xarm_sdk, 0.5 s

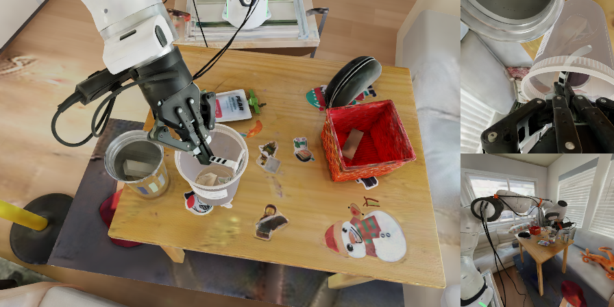R 776 -108 138, 51 37 -78, -77 59 -23, 7. Camera 989 -67 557, -46 0 -89, 1 100 -1
arm.set_servo_cartesian([775.6, -108.0, 138.2, -163.5, 36.0, -117.7])
arm.set_gripper_position(64)

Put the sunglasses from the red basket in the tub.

arm.set_servo_cartesian([776.8, -111.2, 130.1, -161.8, 37.4, -116.6])
arm.set_gripper_position(200)
